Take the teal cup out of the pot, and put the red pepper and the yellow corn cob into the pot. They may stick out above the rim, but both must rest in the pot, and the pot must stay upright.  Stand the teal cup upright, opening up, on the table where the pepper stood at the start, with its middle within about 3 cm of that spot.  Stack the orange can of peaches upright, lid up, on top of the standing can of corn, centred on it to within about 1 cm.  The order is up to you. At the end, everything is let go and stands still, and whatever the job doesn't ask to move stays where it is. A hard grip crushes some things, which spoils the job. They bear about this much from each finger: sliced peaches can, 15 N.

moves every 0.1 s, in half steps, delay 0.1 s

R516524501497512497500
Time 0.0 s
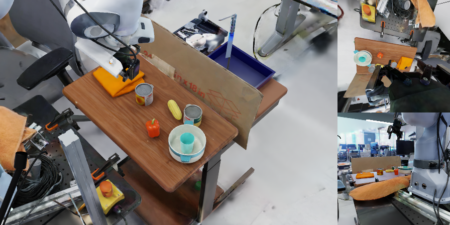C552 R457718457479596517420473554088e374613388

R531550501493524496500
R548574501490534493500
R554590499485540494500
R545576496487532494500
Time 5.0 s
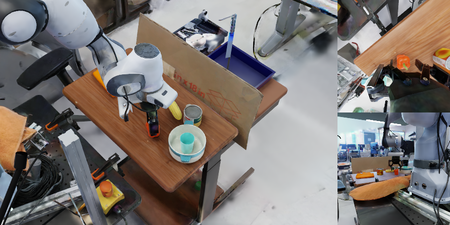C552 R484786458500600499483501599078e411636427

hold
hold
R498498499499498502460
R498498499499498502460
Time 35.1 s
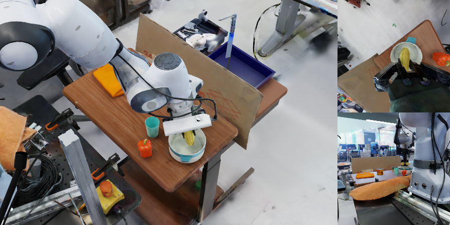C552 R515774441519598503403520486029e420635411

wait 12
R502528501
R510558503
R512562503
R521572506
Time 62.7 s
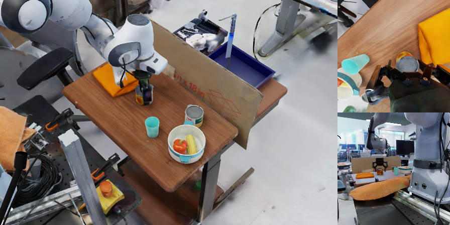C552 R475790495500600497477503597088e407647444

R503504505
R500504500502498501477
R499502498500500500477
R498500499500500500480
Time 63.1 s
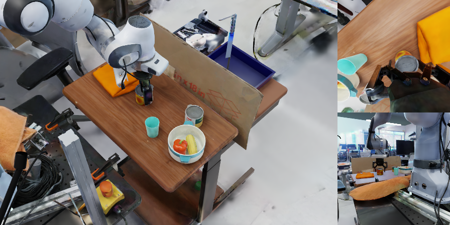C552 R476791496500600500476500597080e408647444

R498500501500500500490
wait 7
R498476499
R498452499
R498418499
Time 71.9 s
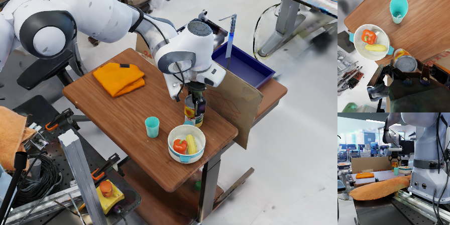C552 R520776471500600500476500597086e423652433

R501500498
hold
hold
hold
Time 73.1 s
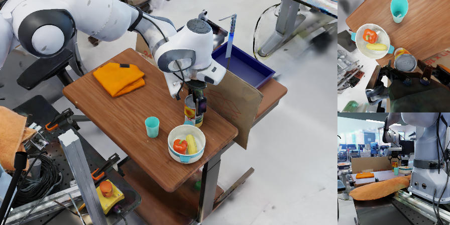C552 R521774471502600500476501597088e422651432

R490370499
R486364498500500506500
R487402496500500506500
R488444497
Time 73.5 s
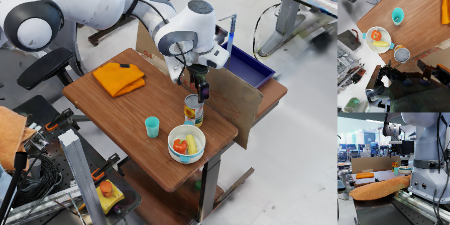C552 R521754471502600500476500597088e418643430

R490480497
R490502497
R492506498
R494504500
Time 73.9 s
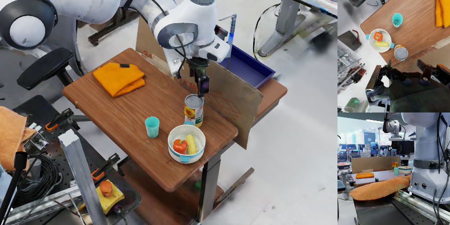C552 R520751471501600500476500597088e417641428

R496502501
hold
hold
R503498503
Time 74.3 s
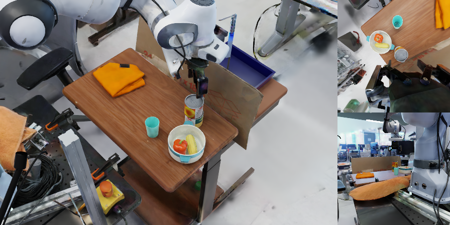C552 R519752470500600500476500597088e417641428

R505498504
R505498504
R505500504
R504502501
hold
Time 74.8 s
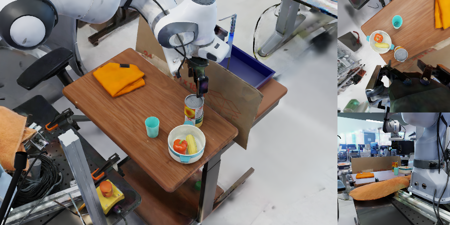C552 R520751471500600500476500597088e417641428

hold
hold
hold
hold
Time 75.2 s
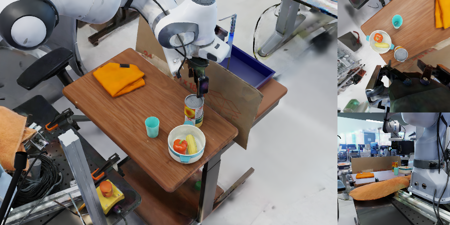C552 R520752471500600500476500597088e417641429

hold
hold
hold
hold
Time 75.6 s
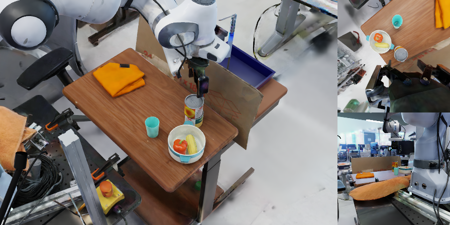C552 R520752471500600500476500597088e417641429

hold
hold
hold
hold
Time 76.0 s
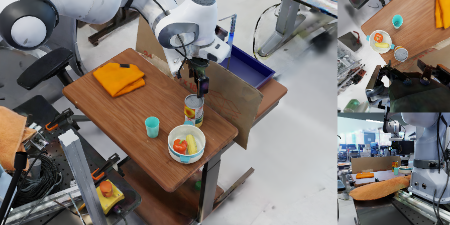C552 R520752471500600500476500597088e417641428

hold
hold
hold
hold
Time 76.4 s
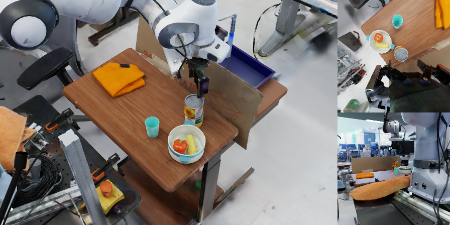C552 R520752471500600500476500597088e417641428

done
